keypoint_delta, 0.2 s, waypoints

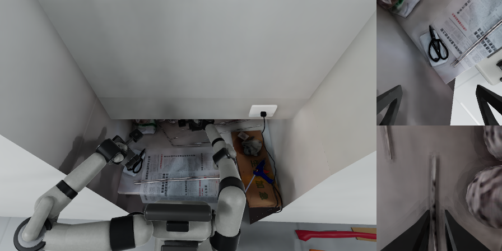R -6 1223 686, -33 93 14, -16 -21 96, 17. L -283 896 377, 1 95 31, 73 21 -66, 89. Camera 1241, -2 87 50, 100 2 0

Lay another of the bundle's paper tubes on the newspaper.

R497504499500501494499499503
